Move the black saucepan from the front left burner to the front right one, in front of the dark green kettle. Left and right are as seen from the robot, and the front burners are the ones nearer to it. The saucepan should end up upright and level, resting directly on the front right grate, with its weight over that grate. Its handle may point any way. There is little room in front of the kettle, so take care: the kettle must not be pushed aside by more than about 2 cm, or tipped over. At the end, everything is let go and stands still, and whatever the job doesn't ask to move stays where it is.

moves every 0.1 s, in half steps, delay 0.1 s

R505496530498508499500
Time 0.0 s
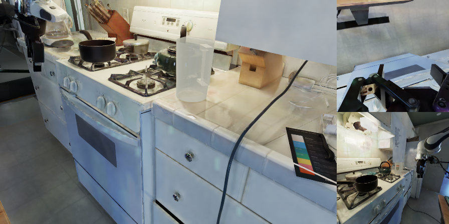C529 R389560426471595511445474580088e327451343

R510492559497514497500
R513488573497518495500
R514486591495520495493
R516486601495524495493
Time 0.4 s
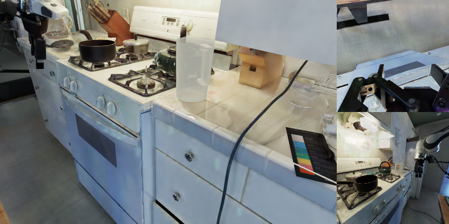C529 R391559431474596511449476583087e329451345

R518486609495526495495
R515490589498522499500
R515490589498522499493
R518488592495524497493
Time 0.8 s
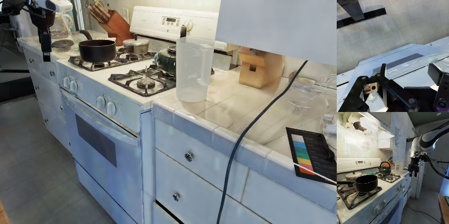C529 R392557444478597511456480588081e333450352

R518486603495526495492
R516488585495520497500
R519490586495520495493
R525490587494522493493
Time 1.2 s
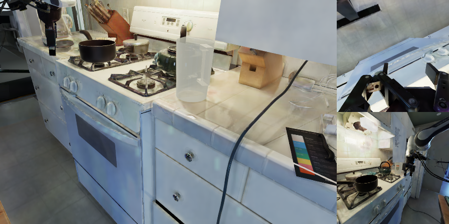C529 R393555456481597512466482592072e338450358

R527488596492524492495
R522492581492520494500
R522492585492520494492
R523492589492522494492
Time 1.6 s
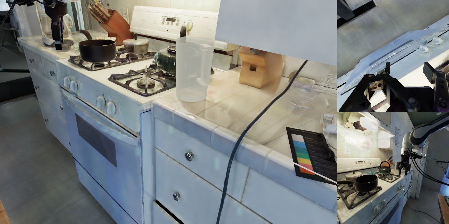C529 R396553468484598512475485595065e343451365

R526488599492524492494
R522490581494520493500
R520492584493520496493
R522494585493522496493
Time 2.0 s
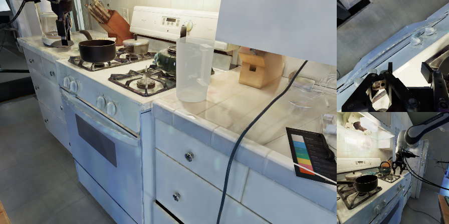C529 R398551479489599511484487598057e348453372

R523492595490524494495
R518494576491520496500
R517498580491520496493
R520500584491522496493
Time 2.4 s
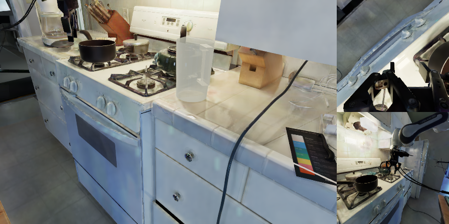C529 R400550491493599511493489599051e354456380

R522500593488524495493
R516500576491520496500
R517506580491520496494
R521508579490522494494
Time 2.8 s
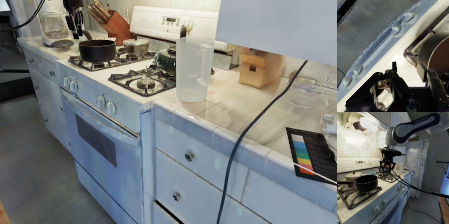C529 R402550503496599509502491600043e359460388

R523508579488522495495
R522508573488520495500
R520510565491516496500
R521510553493512498500
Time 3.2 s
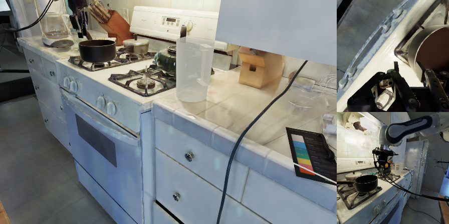C529 R403551514498600507511493599038e363467397

R519508543493510498500
R518504533493508498500
R515502527493506498500
R512502524495506495500
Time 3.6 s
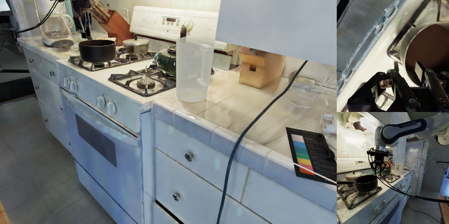C529 R405553520499600506514494599038e365472403

R511502520495506495500
R510504518495506495500
R510504514493506498500
R510502508493504498500
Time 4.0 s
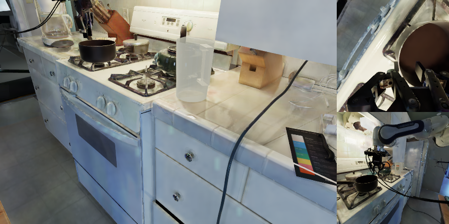C529 R405553523499600506516494599038e366475406

R509502504495504497500
R510500500495504497500
R508500498495504497500
R507500496495504497500
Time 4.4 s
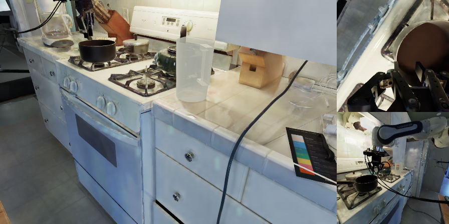C529 R406553525499600506516494599038e366477408

R505500495495504497500
R505500497495502497500
hold
hold
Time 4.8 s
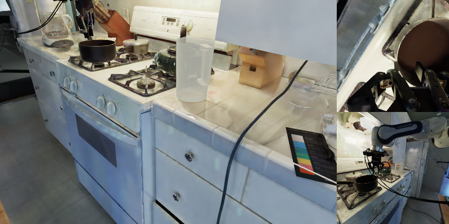C529 R406553524500600504517496598038e366477408

hold
hold
hold
hold
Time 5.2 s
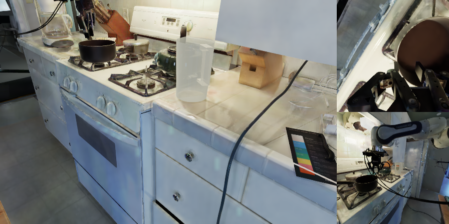C529 R407553524500600504517496598038e366478409

hold
R496526484
R495554472
R494560468
R496576474
R497582480
R498566484
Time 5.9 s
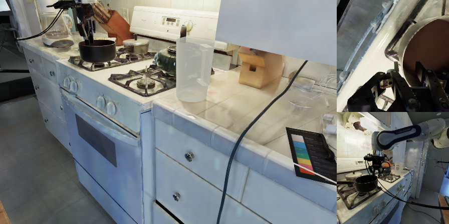C529 R406563522500600502517498598038e366478409

R497564488
R498564492
R499546494
R501530494506500499462
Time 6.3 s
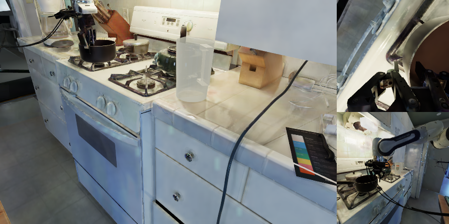C529 R406572521500600501517499599038e367478409

R501514496506500499462
R501504496506500499465
R501502496504500499474
R499502496504500499483
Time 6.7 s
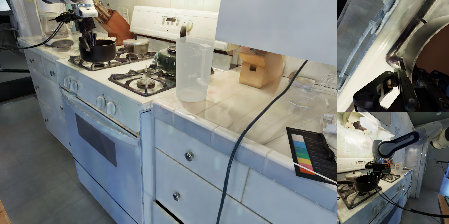C529 R406575521500600502517498599012e367479410

R499500494504500499493
R499500494504500499494
R499500496502500500494
R499500496502500500494
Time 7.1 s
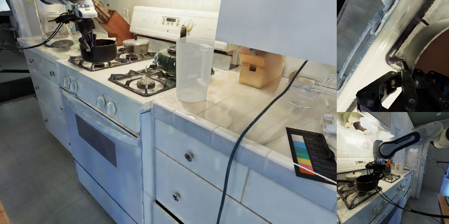C529 R406575521501600503517497598006e367478409

R499500496
hold
hold
hold
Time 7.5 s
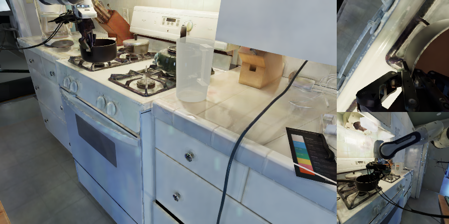C529 R406575520501600504517496598006e367477408

R500482500
R500464500
R498440500
R498416500
R499418504
